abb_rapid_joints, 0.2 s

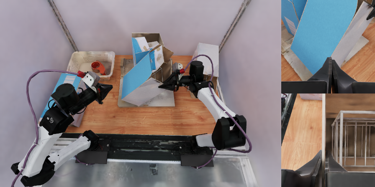R joints 11 77 57 -5 -79 -25, 274 -85 278, -2 100 -8, 100 2 0, 3. L joints -35 37 66 -35 6 2, 184 158 396, 75 -65 -12, -66 -75 0, 0. Camera -175 -3 952, 51 3 -86, 3 -100 -2
T_ROB_R: MoveAbsJ [11.2,77.4,57.3,-4.6,-79.2,-25.1], vmax, fine, tool0;
T_ROB_R: g_MoveTo 3.1;
T_ROB_L: MoveAbsJ [-35.2,36.9,65.8,-35.1,6.2,1.6], vmax, fine, tool0;
T_ROB_L: g_MoveTo 0.0;

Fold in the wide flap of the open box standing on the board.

T_ROB_R: MoveAbsJ [12.5,77.1,59.6,-14.8,-77.6,-29.6], vmax, fine, tool0;
T_ROB_R: g_MoveTo 0.0;
T_ROB_L: MoveAbsJ [-26.8,41.8,70.3,-40.7,16.9,6.8], vmax, fine, tool0;
